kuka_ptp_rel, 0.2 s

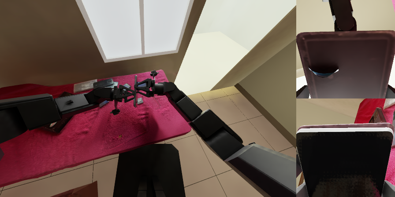R joints -24 12 39 -81 -102 12 54, 512 77 190, 1 100 0, 33 0 -95, 74. L joints 44 -46 -85 82 -49 45 35, 479 92 180, 0 -100 0, 34 0 -94, 79. Torso joints 61. Base. Camera 220 24 563, 53 -1 -85, 0 -100 1

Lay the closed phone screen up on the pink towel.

R: PTP_REL {A1 0.00, A2 0.00, A3 0.00, A4 0.00, A5 0.00, A6 -0.07, A7 0.00}
R: GRIP(58.1)
L: PTP_REL {A1 0.23, A2 0.00, A3 0.06, A4 -0.01, A5 0.41, A6 0.04, A7 0.08}
L: GRIP(99.7)
